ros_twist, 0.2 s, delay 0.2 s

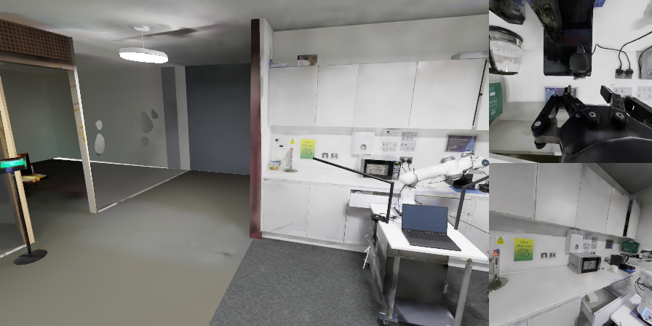R 432 -634 276, 96 -2 -29, 1 100 -2, 69. Camera -2714 901 913, 94 27 -23, 28 -96 0

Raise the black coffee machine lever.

twist: {linear: {x: 0.000, y: 0.000, z: 0.000}, angular: {x: 0.00, y: 0.00, z: 0.00}}
gripper: {position: 0.070}
